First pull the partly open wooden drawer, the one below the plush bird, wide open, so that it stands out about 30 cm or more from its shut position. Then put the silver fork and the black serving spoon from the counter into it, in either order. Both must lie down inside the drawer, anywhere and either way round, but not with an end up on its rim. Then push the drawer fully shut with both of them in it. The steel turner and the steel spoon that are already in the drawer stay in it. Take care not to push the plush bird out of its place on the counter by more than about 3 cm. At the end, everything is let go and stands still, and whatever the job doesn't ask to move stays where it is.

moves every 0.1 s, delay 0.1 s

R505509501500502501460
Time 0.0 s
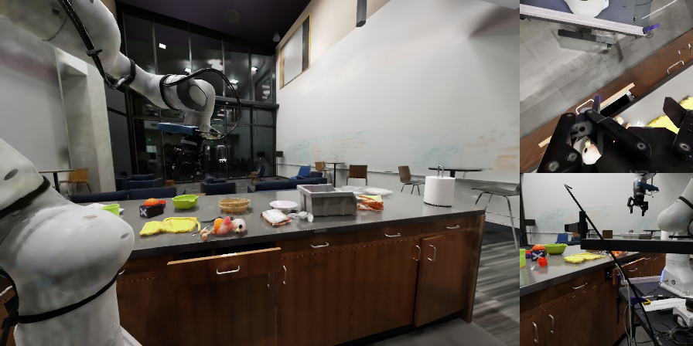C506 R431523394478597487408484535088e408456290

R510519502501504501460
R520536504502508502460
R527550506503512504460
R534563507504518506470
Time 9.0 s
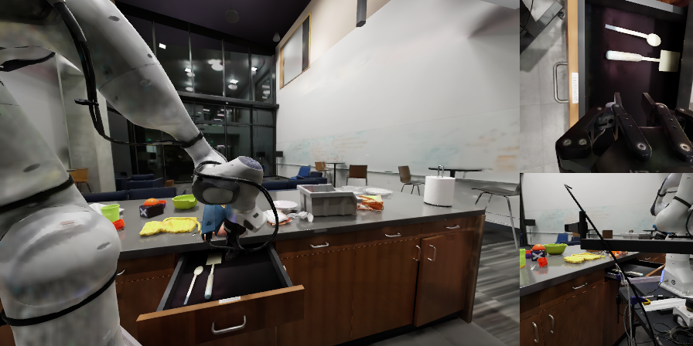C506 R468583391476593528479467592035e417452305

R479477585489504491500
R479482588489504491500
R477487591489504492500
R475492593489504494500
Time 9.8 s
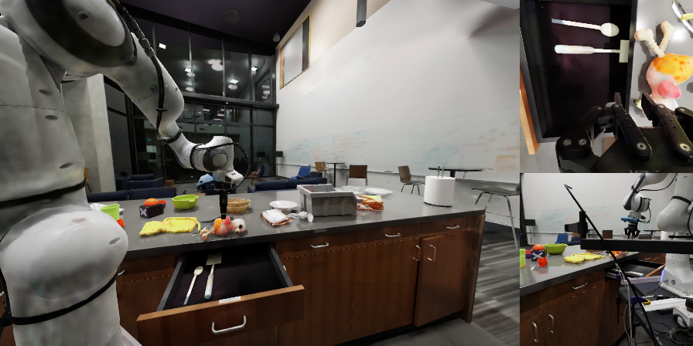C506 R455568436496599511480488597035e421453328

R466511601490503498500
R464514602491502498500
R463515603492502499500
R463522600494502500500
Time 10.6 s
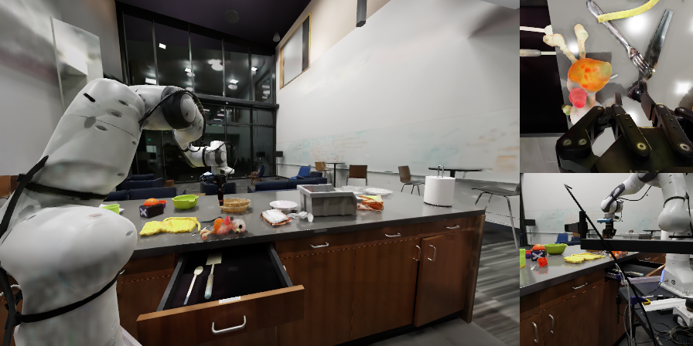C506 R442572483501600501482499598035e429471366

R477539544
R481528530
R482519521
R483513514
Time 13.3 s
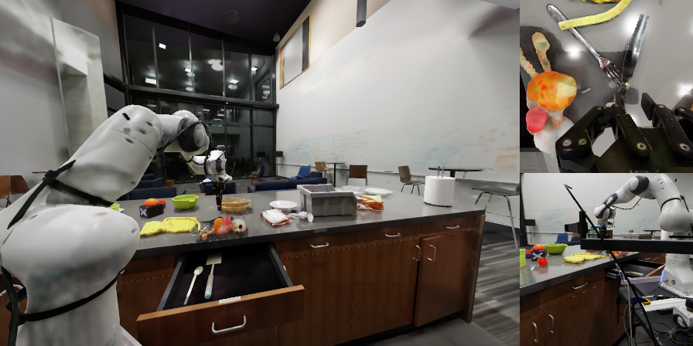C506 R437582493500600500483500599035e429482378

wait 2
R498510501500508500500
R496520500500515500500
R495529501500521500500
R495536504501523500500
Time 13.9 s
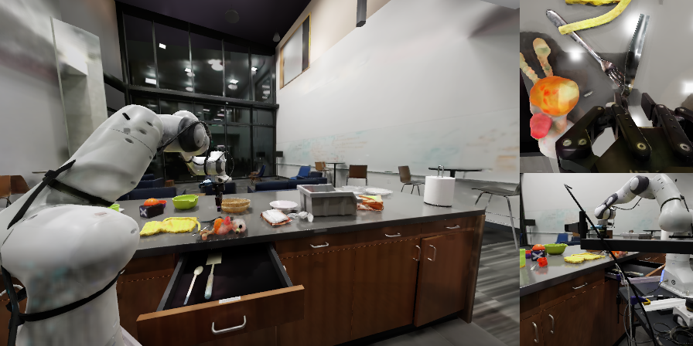C506 R436585492500600498493502600035e429483378

R497536507502517500500
R498534508502511500500
R498527509502507500500
R499521509502505500500
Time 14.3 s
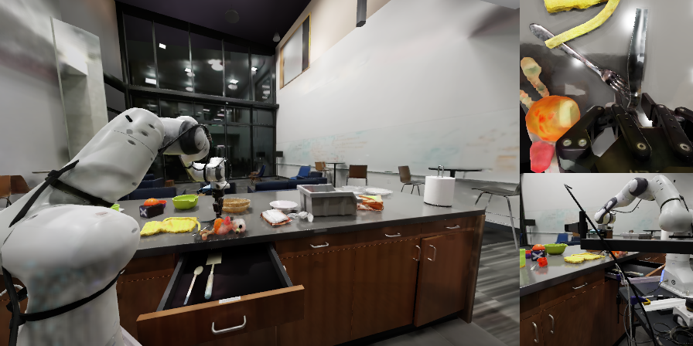C506 R436594491500600498505502600035e429485380

R498514509502504500500
R498509509502503500500
R498506509502503500500
R498505509502503500500
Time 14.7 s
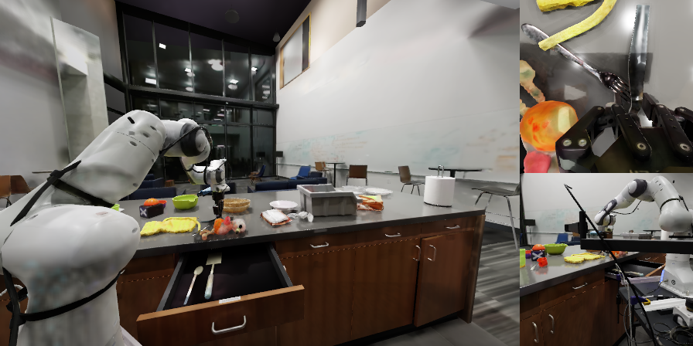C506 R436596491500600498506502600035e429486381

R498505509502503500500
R499505509502502500500
R499505508
R499504506
R500502505
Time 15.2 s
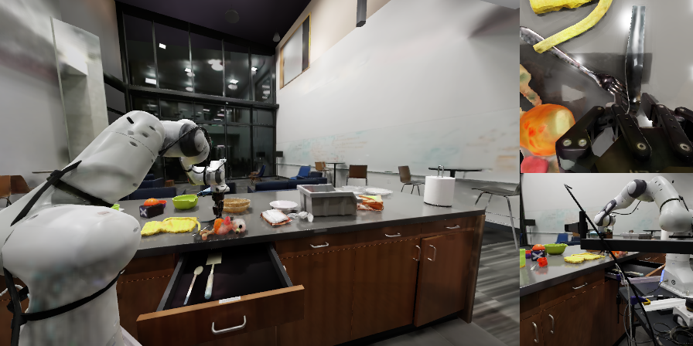C506 R435597492500600500508500600035e428486381

R500501504
R501499503
hold
hold
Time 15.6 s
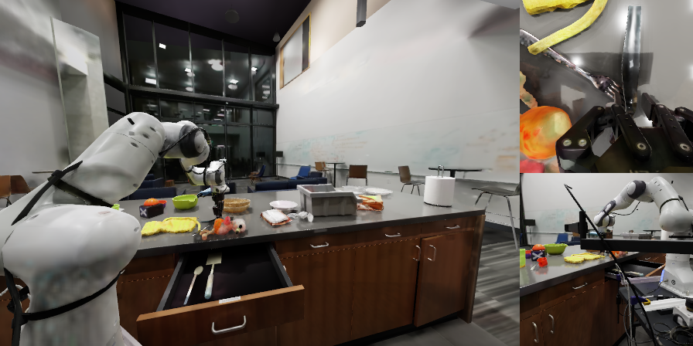C506 R435597494500600500508500600035e428487382

hold
R500500498
R500500498
R500500498
R500500498
R500500498
R500500498
R500500498
R500500498
R500500498
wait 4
R500500499500500500466
R500500499500500500466
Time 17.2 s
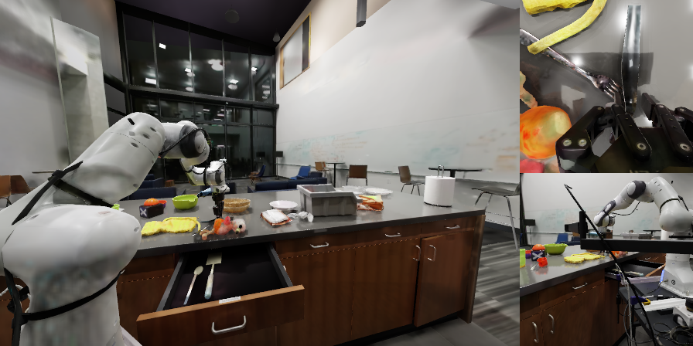C506 R435597493500600500508500600031e428487382

R500500499500500500469
R500500499500500500480
R500500499500500500484
R500500499500500500484
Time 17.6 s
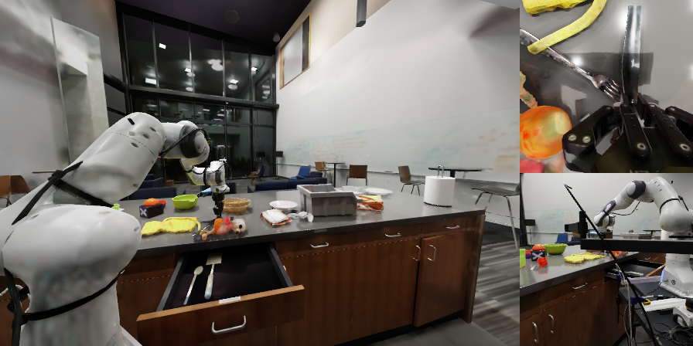C506 R435597493500600500508500600017e428487382

R500490499500500500484
R500480499
R501459498
R502439497
R509423488500499500490
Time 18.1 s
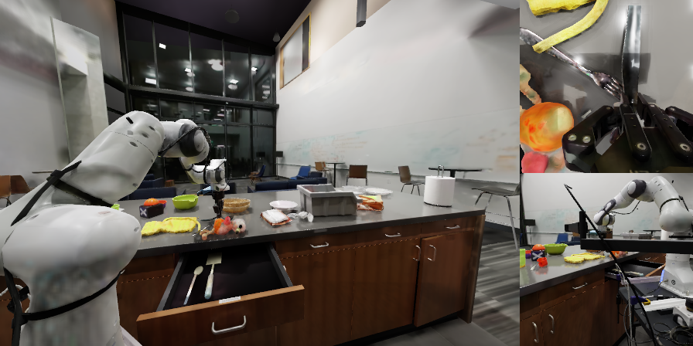C506 R436591493500600499508501600017e428484379

R515416478500497500490
R528427459500489500490
R539442444500482500490
R547466429500475501490
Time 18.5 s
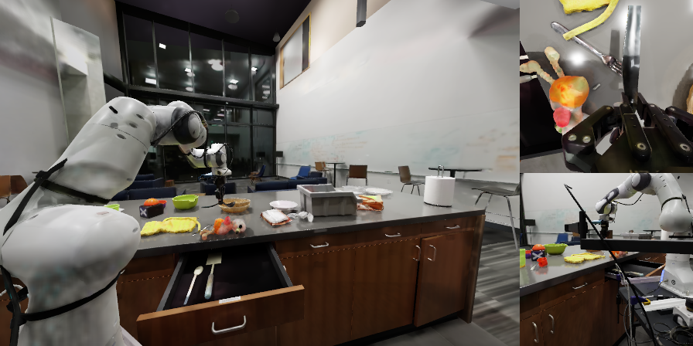C506 R443568487501600500501500600017e429474370

R550482420500470501490
R549493417500466501490
R547498419502463500490
R545499422503462500490
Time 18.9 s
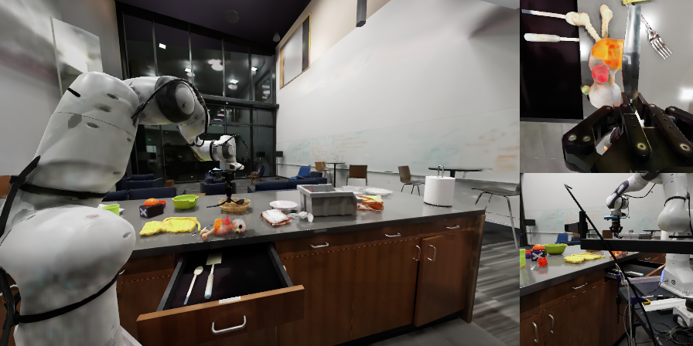C506 R460564465499600497470503595017e431463355

R544498424503461500490
R545498424504461500490
R547499425504462500490
R548507426504464499490
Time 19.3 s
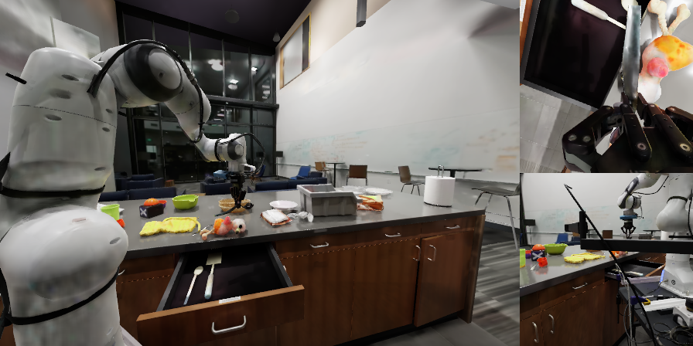C506 R475564442499600496436502577017e431457342

R548515428504466499490
R542533436504471499490
R538547443504476499490
R528564458504485499490
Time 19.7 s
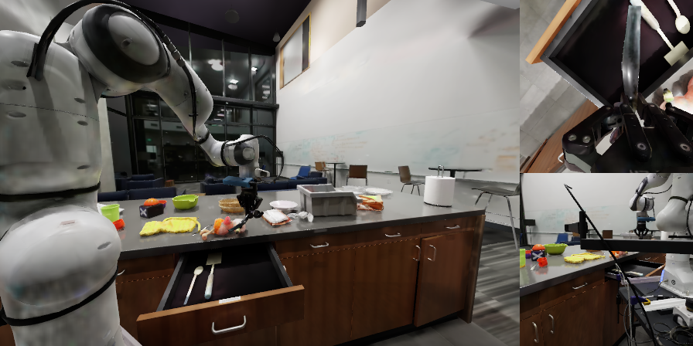C506 R490572421499600497416500554017e431455335

R521575470503491498490
R513582485503495498490
R508587496503496498490
R506582502502497499490
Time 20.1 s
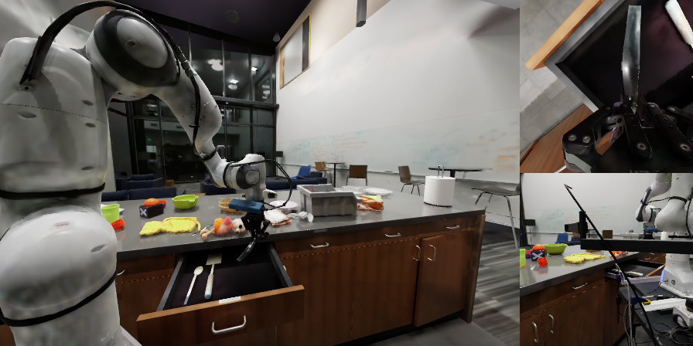C506 R493595412499600498413500549017e437458339

R506576505502498499490
R507564507502498499490
R508554508503498498490
R509540510503498498490
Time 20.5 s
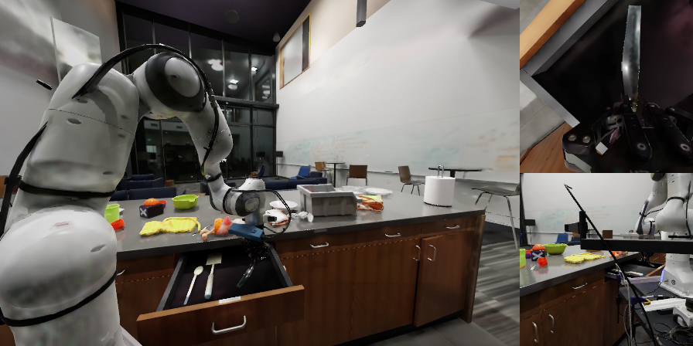C506 R493616410498600498412500548017e445465350

R509530511503498498490
R508521511503499498490
R508515511503499498490
R507509510503498499490
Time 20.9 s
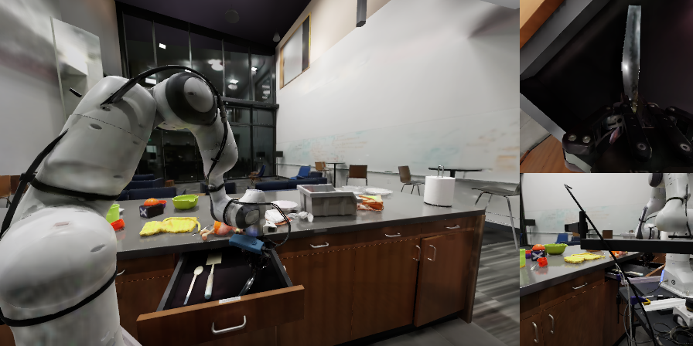C506 R493625411499600498413500548017e449469356

R507505510503498499490
R506502510503498499490
R506501509503498498490
R505501509503498498490
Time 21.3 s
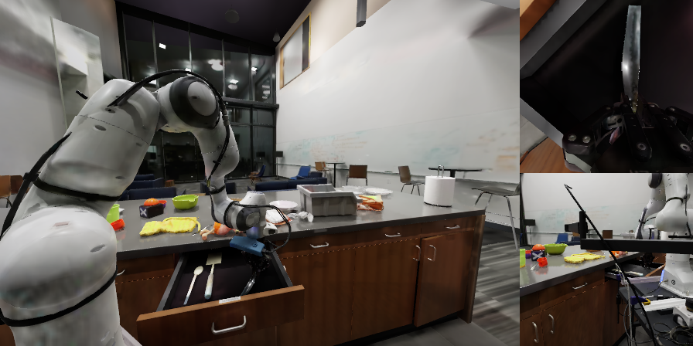C506 R494626411499600498412500548017e450470357

R505501509503498498490
R504501507
R503501505
R502501502
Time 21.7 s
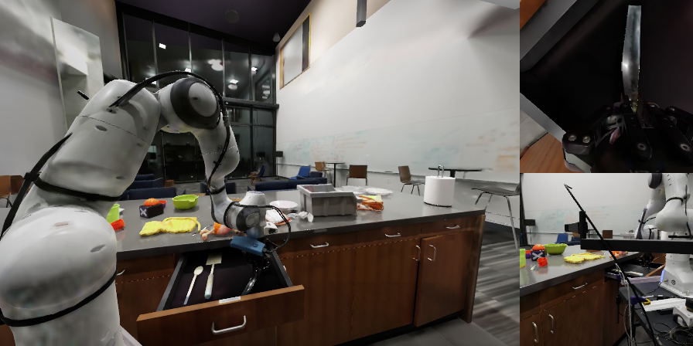C506 R495626413500600500412500547017e450471357

hold
hold
hold
hold
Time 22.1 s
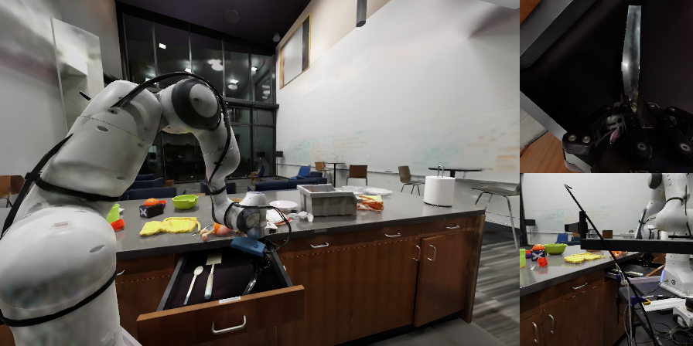C506 R495626413500600500412500547017e450471357

R499499500500501500518
R499498500500501500518
R500498500499500500518
R500498500499500500509
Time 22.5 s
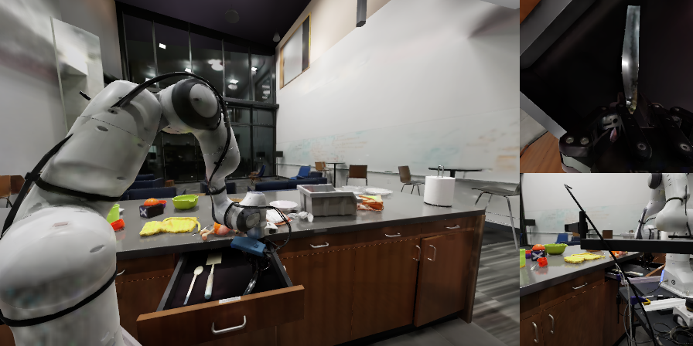C506 R495626413500600500412500547035e450471357

R499486499
R499474499
R498451498
R497431496
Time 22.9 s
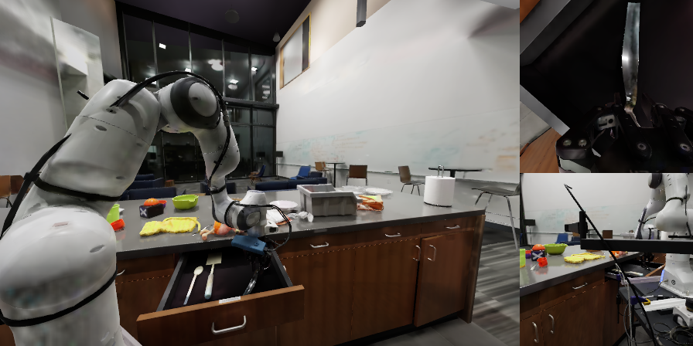C506 R496622414501600501412500547035e448468354

R494412497
R490402496
R480402502498502500500
R471406507498503500500
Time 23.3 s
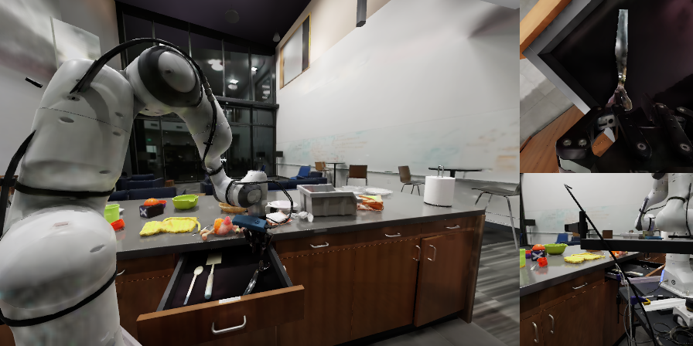C506 R495597417500600502411499546035e439460344

R457420519498504499500
R447434529497505499500
R438454538497505499500
R435470544496506499500
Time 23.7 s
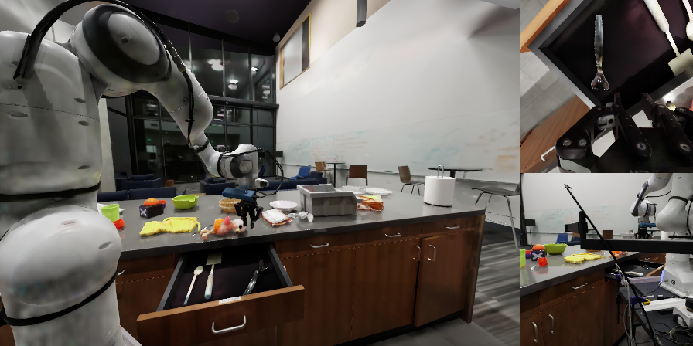C506 R481575427499600503412498548035e429454334

R434485547496506499500
R435495549496507499500
R437501552496507499500
R439505554495507498500
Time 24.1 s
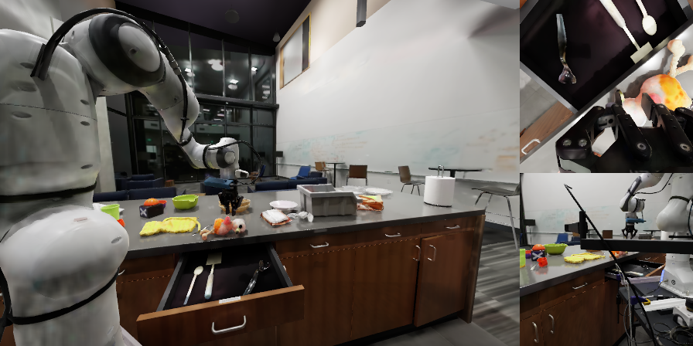C506 R458570443498600504414496551035e426455338

R440506556495507498500
R441507558495506498500
R445516556496505497500
R449525553496505497500
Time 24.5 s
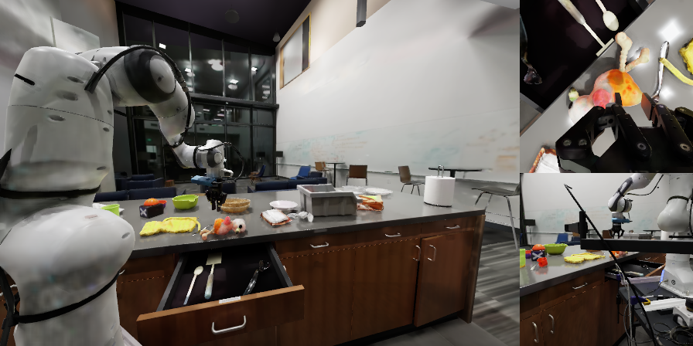C506 R437571460497600503416496554035e425459348

R461536543496504497500
R471543535496504497500
R484541527497503496500
R491535522498503496500
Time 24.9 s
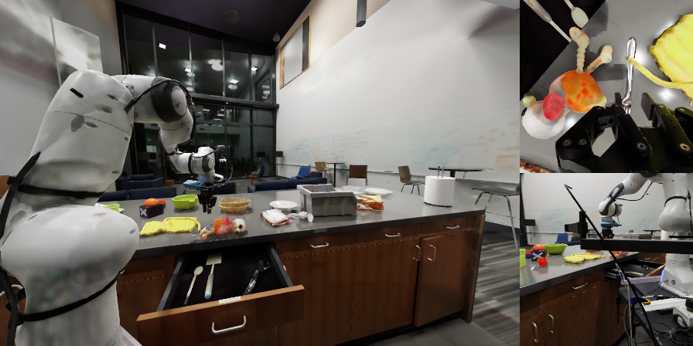C506 R424581471496600501417497556035e425465360

R498522515499503496500
R502511510500502496500
R505503507500502496500
R505500504500502495500
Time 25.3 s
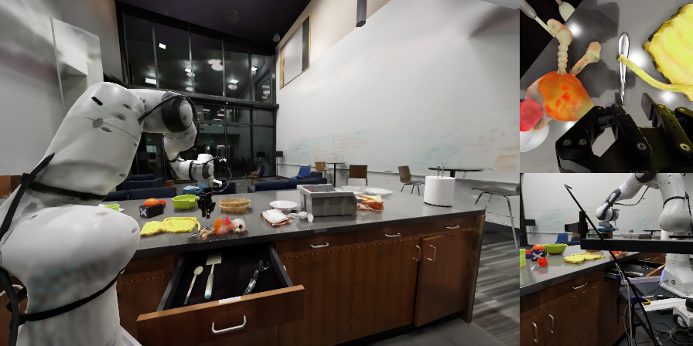C506 R422587474496600500417497556035e425469366

R505500503500502495500
R505501502499502496500
R504502501499502497500
R503502500
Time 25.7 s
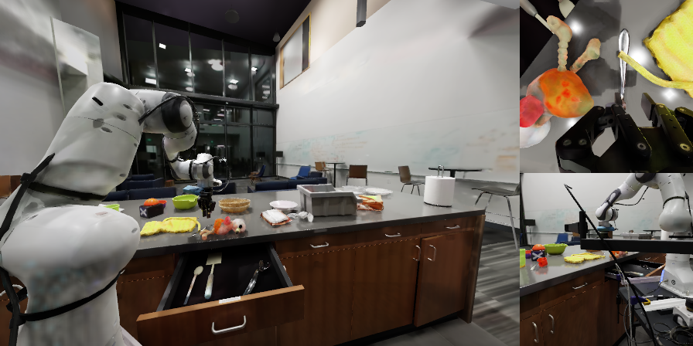C506 R422586475499600501418499557035e425470366

R503502499
R502501499
hold
hold
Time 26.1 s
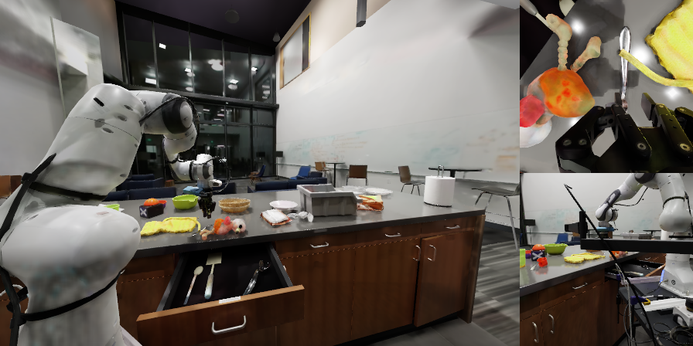C506 R423587475500600500418500558035e425470366

hold
hold
hold
hold
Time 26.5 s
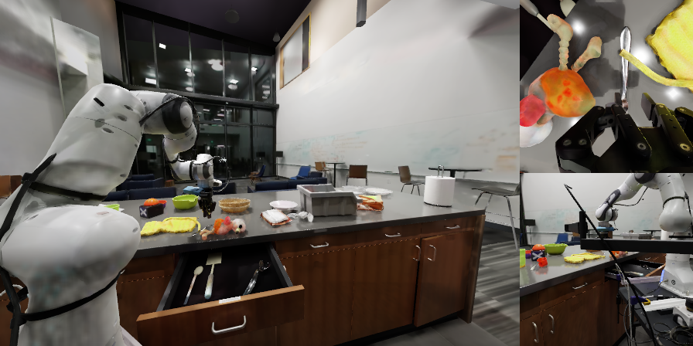C506 R423587475500600500419500558035e425470367

R499510498500499500500
R499520497
R499529497500498500500
R500534499
R500532501502498500500
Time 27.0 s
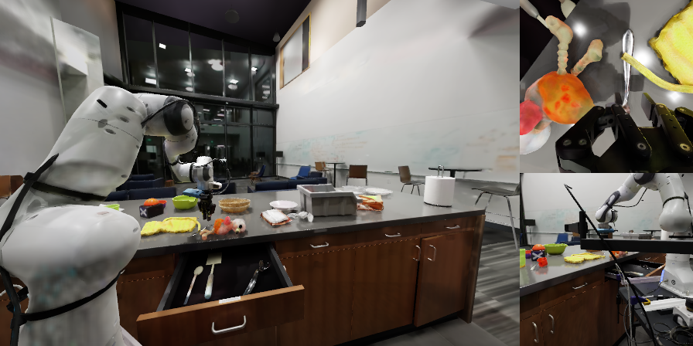C506 R423593473500600497418502557035e425472369

R500527501503498500500
R500520501503499500500
R500513501503499500500
R500509501503499500500
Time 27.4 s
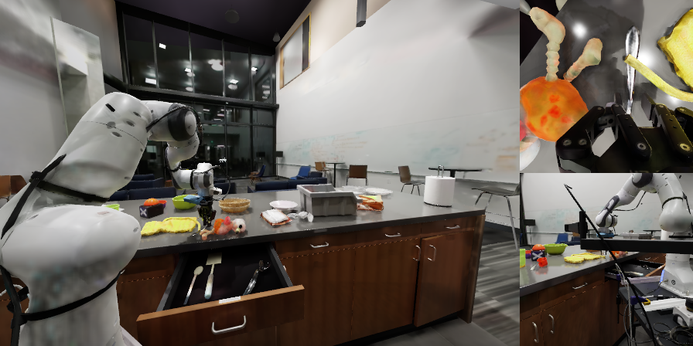C506 R423600473500600497418502557035e425475372

R500508501503499500500
R500506501503499500500
R500505501503499500500
R500503501503499500500
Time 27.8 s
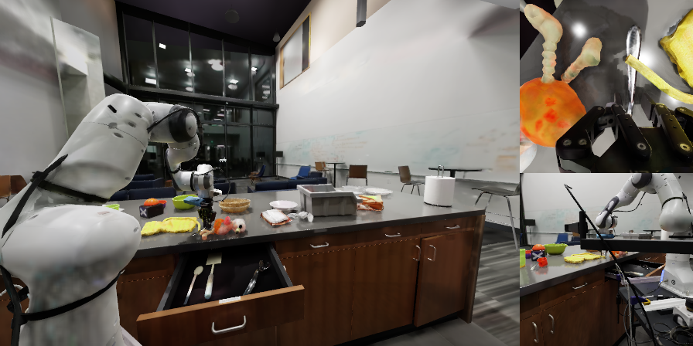C506 R423601474500600497418502557035e425475372

R500502501503499500500
hold
hold
R501499498
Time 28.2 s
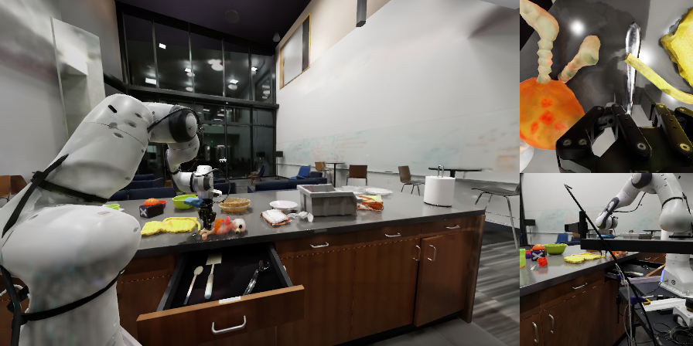C506 R423602474500600499417500556035e425476372

R501498498
R501498498
R501498498
R501498498
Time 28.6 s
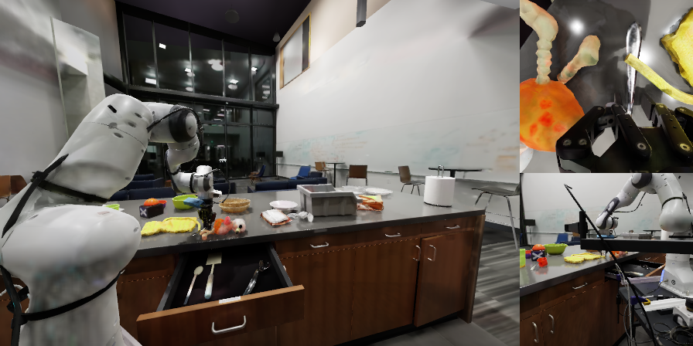C506 R423603474500600500417500556035e425475372

R501498499
R500498499
hold
hold
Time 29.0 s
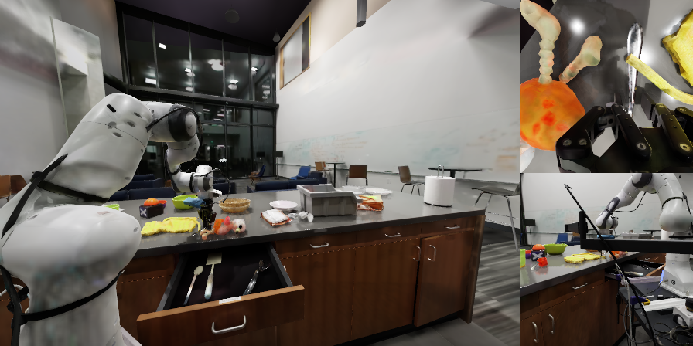C506 R423602474500600500417500556035e425475372

hold
hold
hold
R500500500500501500466
R500500500500501500466
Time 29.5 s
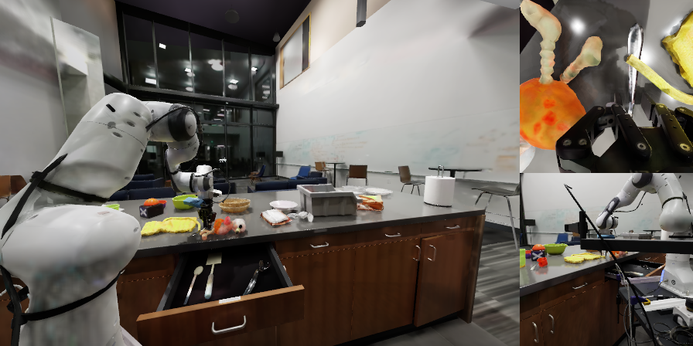C506 R423602474500600500417500556032e425475372

R500500500500501500469
R500501500500501500480
R500501500500501500490
R500501500500501500492
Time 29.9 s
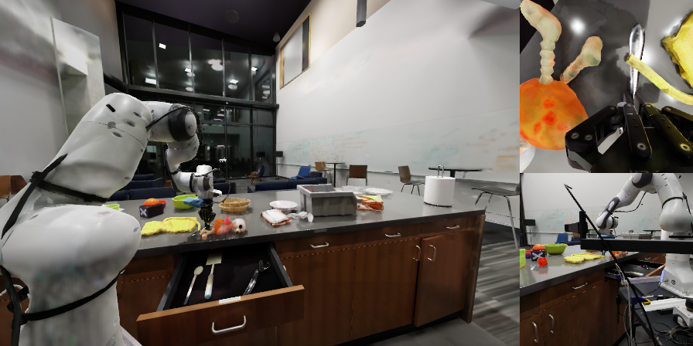C506 R423602474500600500417500556008e425475372

R501499500500497500492
R502498499500492500493
R504496497500487500492
R506494496500482500493
R506483496500485500493
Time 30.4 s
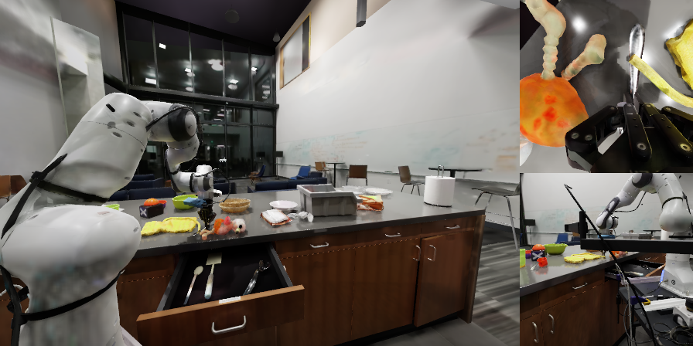C506 R424602473501600500412501548008e425474371

R504472497500489501493
R502453496499494501493
R502438492499496501493
R508427481498497501493
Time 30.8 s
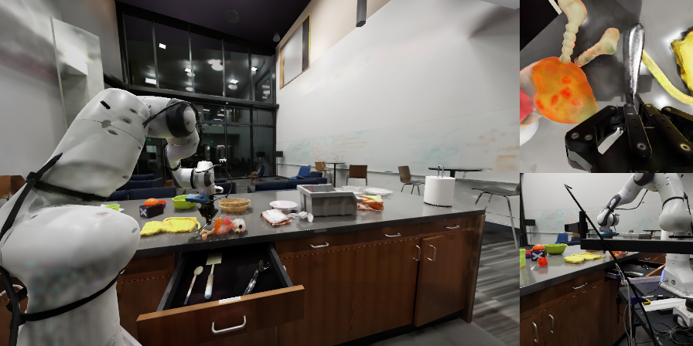C506 R426592473501600501409501541008e426470366

R514422471498498501493
R525435453498498502493
R534451438499499503493
R540472426499499503493
